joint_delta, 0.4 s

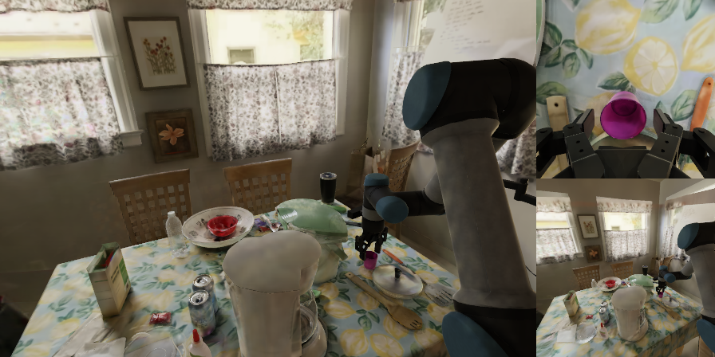R joints -228 -55 112 -147 -90 331, 472 -322 58, 0 0 -100, -33 -95 0, 66. Camera 156 522 693, 64 -68 -36, -74 -67 -6

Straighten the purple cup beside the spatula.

R499510502490500499501
